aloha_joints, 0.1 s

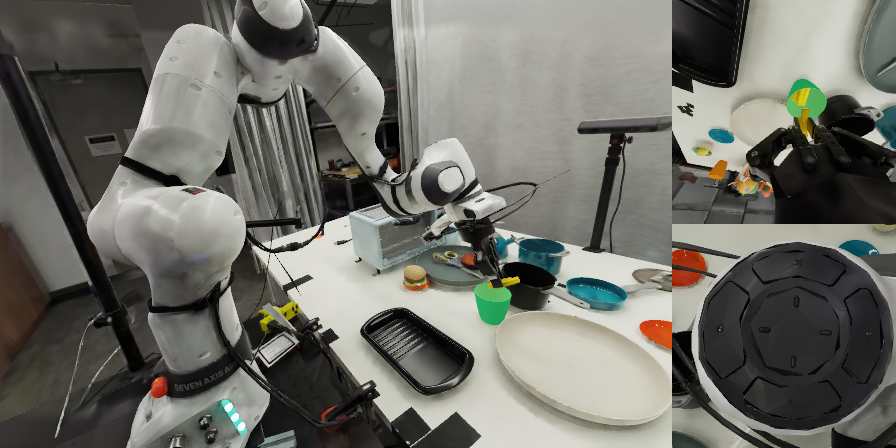R joints 34 33 -37 -123 -2 159 67, 601 -86 121, 14 -33 -93, 88 47 -3, 20. Camera 61 -420 504, 40 86 -32, 87 -46 -16
[0.585, 0.570, -0.645, -2.152, -0.039, 2.772, 1.171, 0.23]

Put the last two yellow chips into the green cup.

[0.712, 0.609, -0.740, -2.160, -0.083, 2.789, 1.312, 0.00]
